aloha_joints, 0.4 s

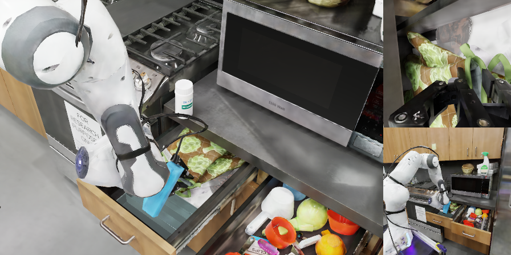R joints -1 45 6 -120 -157 142 71, 613 26 -80, 77 -16 -62, -63 1 -78, 27. Camera 127 -497 746, 52 54 -66, 73 -68 2
[-0.017, 0.783, 0.108, -2.095, -2.735, 2.482, 1.239, 0.31]

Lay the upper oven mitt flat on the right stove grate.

[0.018, 0.534, 0.128, -2.486, -2.727, 2.144, 1.366, 0.00]
